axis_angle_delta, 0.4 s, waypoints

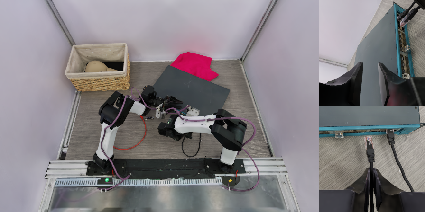R 192 -147 56, 56 -55 -62, -58 -79 18, 4. L 313 -90 103, -33 -94 -2, -49 19 -85, 25. Camera -174 6 951, 50 2 -87, -1 -100 -3

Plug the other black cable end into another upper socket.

right position: -0.1 -1.8 -0.7; rotation: -0.74 0.63 0.24 7.7; gripper: 0.0
left position: 0.0 0.0 0.0; gripper: 2.6
